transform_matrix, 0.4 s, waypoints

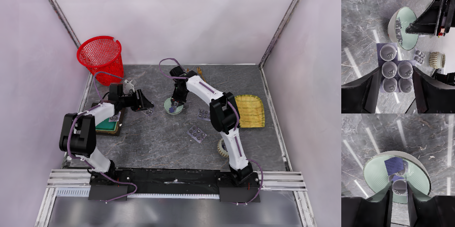R 397 -9 65, 22 20 -96, -24 -94 -25, 22. L 355 132 113, 44 -75 -49, -21 -61 76, 50. Camera -170 -23 956, 49 4 -87, 2 -100 -4
right matrix: 0.946 -0.243 0.216 0.397 -0.285 -0.938 0.196 -0.009 0.156 -0.247 -0.957 0.065; gripper: 0.022
left matrix: 0.876 -0.208 0.436 0.355 0.230 -0.615 -0.755 0.132 0.424 0.761 -0.491 0.113; gripper: 0.050

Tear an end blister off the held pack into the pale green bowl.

right matrix: 0.945 -0.249 0.215 0.398 -0.290 -0.938 0.190 -0.009 0.154 -0.242 -0.958 0.065; gripper: 0.018
left matrix: 0.872 -0.210 0.442 0.356 0.237 -0.609 -0.757 0.132 0.428 0.765 -0.482 0.116; gripper: 0.043
